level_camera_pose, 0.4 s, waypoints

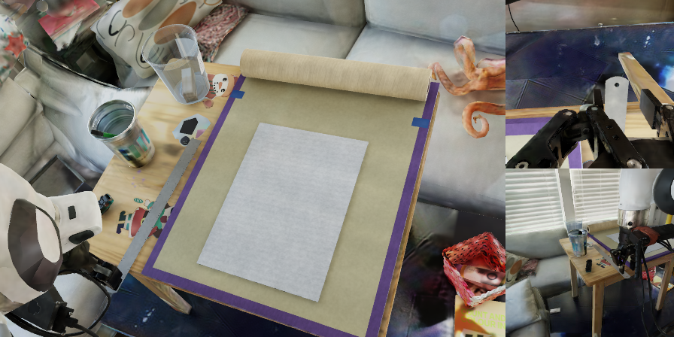R -416 688 267, 0 100 0, -91 0 41, 42. Camera 724, -19 82 54, 97 22 0
R396672317500600500409500541042

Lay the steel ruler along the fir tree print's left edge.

R396679317500600501409500541042
